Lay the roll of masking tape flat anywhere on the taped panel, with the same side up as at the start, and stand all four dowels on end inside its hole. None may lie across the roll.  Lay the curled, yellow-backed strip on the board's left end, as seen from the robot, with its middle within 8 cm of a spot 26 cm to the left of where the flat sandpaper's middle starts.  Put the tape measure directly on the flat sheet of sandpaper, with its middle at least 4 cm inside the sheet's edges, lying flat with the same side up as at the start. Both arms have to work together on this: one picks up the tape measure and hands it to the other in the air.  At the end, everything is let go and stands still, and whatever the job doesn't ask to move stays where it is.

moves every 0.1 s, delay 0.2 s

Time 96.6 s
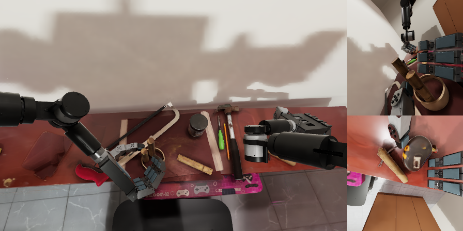C561 R625679324487590458406503535086e596581276 L487664303567501575575500433044e395562288 E500554

hold
hold
hold
hold
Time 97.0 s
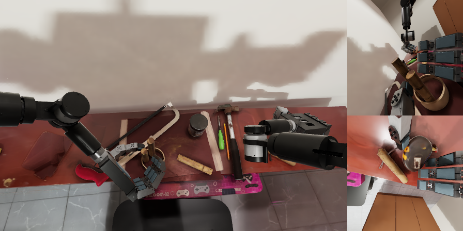C561 R625679324487590458406503534046e596580276 L487664303567501575575500433044e395562288 E500554

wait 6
R495490503e500489508
R484469509e499470520
R482463511e499466521
R491479508e500482510
R498496502
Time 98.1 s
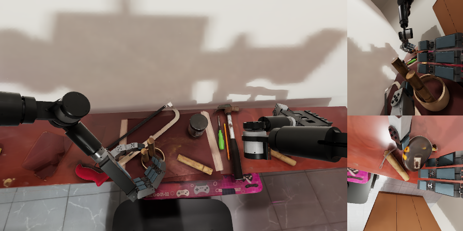C561 R622672325487590458406503534046e596575279 L487664303567501575575500433044e395562288 E500554

hold
hold
hold
hold
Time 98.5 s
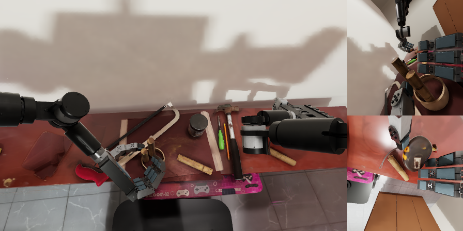C561 R620669327487590458406503534046e595571282 L487664303567501575575500433044e395562288 E500554

R495500499499498500500e499499500
R482501496496494501500e497499499
R464503492493489503500e494500497
R446502489491484504500e491500496
R431500485489479505500e488500494
R419496483489475507500e487499493
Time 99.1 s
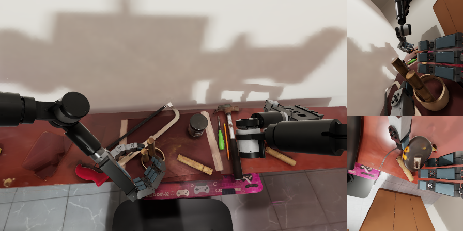C561 R609669324490586450403502523046e594571281 L487664303567501575575500433044e395562288 E500554

R411489481491473508500e487499493
R407481480493472509500e486500492
R406474480495472510500e486501491
R409466481498473511500e487502490
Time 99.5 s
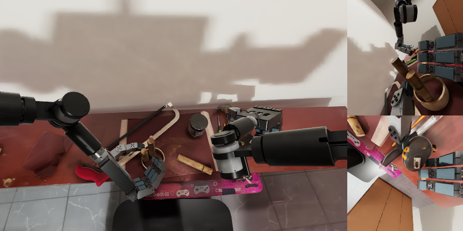C561 R575666316504577436401493486046e588571278 L487664303567501575575500433044e395562288 E500554

R415460482500476511500e487502490
R425458484502480511500e488502491
R437458487503484511500e490503492
R452462490503488509500e493503493
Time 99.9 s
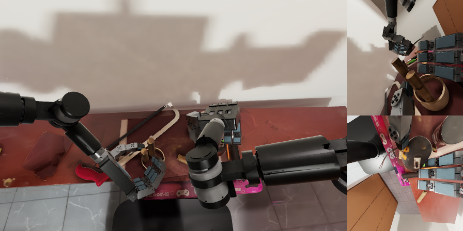C561 R539651308516576437415479452046e583571274 L487664303567501575575500433044e395562288 E500554

R467470494503491507500e495502495
R481482497502495504500e498501497
R493493499e499501499
hold
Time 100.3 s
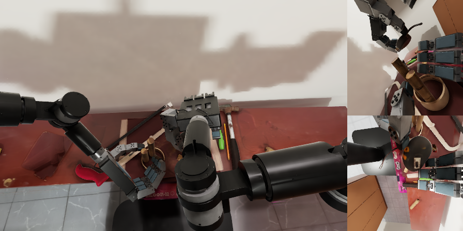C561 R520637304517580443427471437046e580572272 L487664303567501575575500433044e395562288 E500554

hold
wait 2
L496497498e496496501
L488491492e486487502
L479483485e476478502
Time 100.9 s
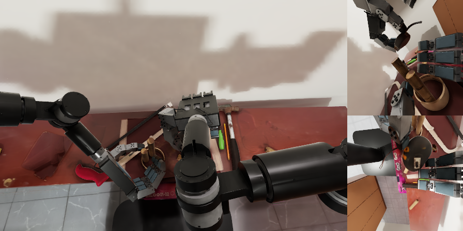C561 R519636304517581444428471437046e580572271 L486663302567501575575500433044e393561288 E500554

L475478479e470473500
L478478478e471476498
L486484484e480484498
L494493495e492493499
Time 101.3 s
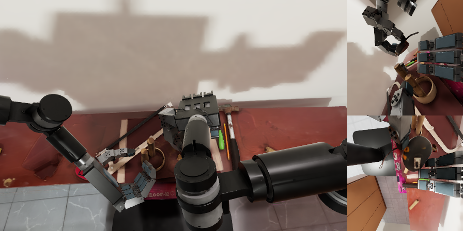C561 R520636304517581444428471437046e580572271 L479656295567501574574499433044e386554288 E500554

hold
hold
hold
hold
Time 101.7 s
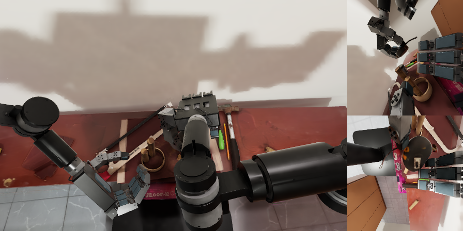C561 R519636304517581444428471437046e580572271 L476654292567501574574499433044e382551288 E500554

L502500499e501500500
L504497498499499499500e503498501
L508494496497498499500e506496503
L513491494495498498500e509495504
L516489493495498497500e512493505
L518487492494497498500e515491505
L520485491493495498500e517489506
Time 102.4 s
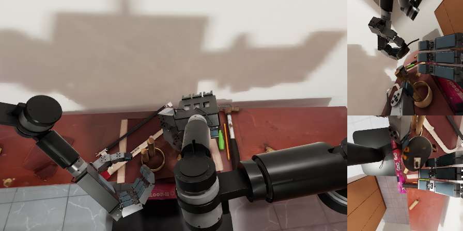C561 R519636304517581444428471437046e580572271 L480651290565503576576495435044e385549289 E500554

L522483491492495498500e519488506
L522483492491494498500e520488505
L523483493492494498500e522487505
L522485494492493499500e524486504
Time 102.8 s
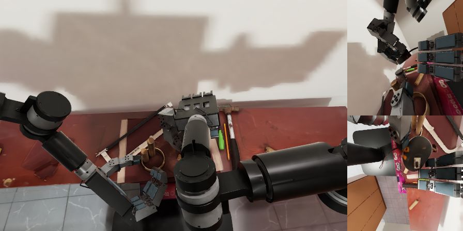C561 R519636304517581444428471437046e580572271 L489644287560509580580485442044e392544291 E500554

L521486496492492500500e524485503
L520486497492491501500e524485502
L519487498492491501500e524485501
L517490499493491502500e525485500
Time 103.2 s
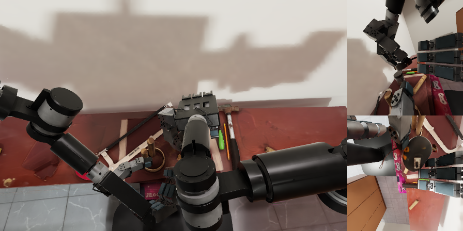C561 R519636304517581444428471437046e580572271 L498637285551518584585478453044e401538293 E500554

L515492501494491502500e524485499
L513494503494490503500e523486498
L511496504495490503500e522487497
L510497504496491503500e520488497
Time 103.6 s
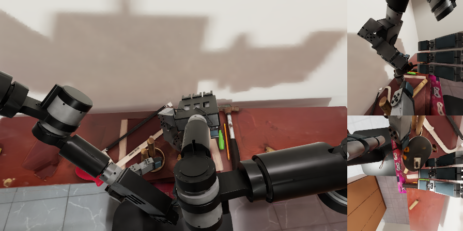C561 R519636304517581444428471437046e580572271 L505633285539527588591476467044e411532293 E500554

L507498504496492504500e518489497
L506498504497493503500e516490496
L504499504498494503500e514492497
L503501503499495503500e511494497
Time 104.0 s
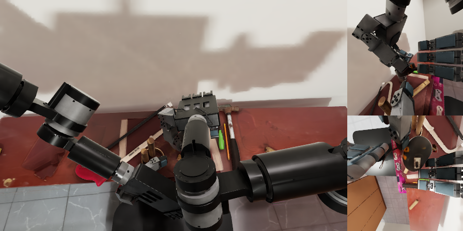C561 R519636304517581444428471437046e580572271 L509631287525534591596479481044e420527292 E500554

L502500503500496502500e508496498
Le505498499
Le502499499
hold
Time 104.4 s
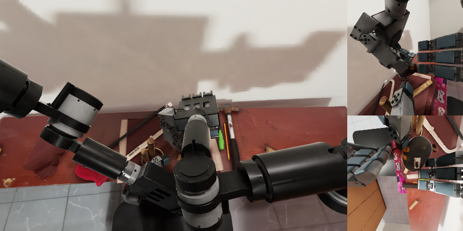C561 R519636304517581444428471437046e580572271 L510631288519535591597481487044e423525291 E500554

hold
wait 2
L500501500499500500540
L500501500499500500540
L500500500500500500540
